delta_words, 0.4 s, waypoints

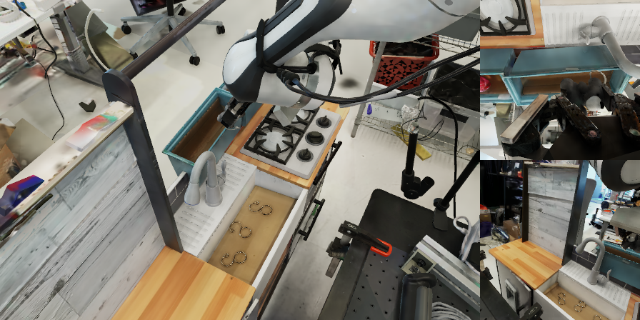R -19 590 640, -41 89 22, -48 0 -87, 50. Camera 834, 0 76 65, 100 0 0

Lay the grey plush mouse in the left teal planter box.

R left 41 down 22 away 57 ccw 1 close 41
